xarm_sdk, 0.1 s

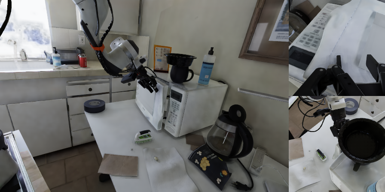R 707 -48 258, 48 -48 -74, 23 88 -42, 48. Camera 66 -518 540, 71 60 -38, 67 -74 9
arm.set_servo_cartesian([707.3, -48.1, 258.0, -150.5, 32.0, -178.3])
arm.set_gripper_position(462)

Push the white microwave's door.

arm.set_servo_cartesian([729.8, -55.6, 258.9, -150.1, 31.6, -177.1])
arm.set_gripper_position(465)
